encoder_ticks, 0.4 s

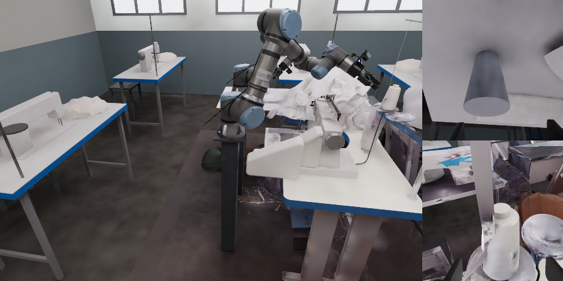R joints -50 -113 -104 -16 39 46, 730 -148 382, 78 -37 -50, -42 -91 0, 87. L joints -21 -149 -58 -94 124 44, 237 953 111, -67 -18 -72, 25 -97 0, 87. Camera 144 -1607 812, -17 86 -48, 98 18 -2
1475,757,870,1862,2489,2572,87,1804,357,1392,982,3461,2552,87

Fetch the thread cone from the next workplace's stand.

1475,757,870,1862,2489,2572,88,1804,340,1420,967,3466,2549,87
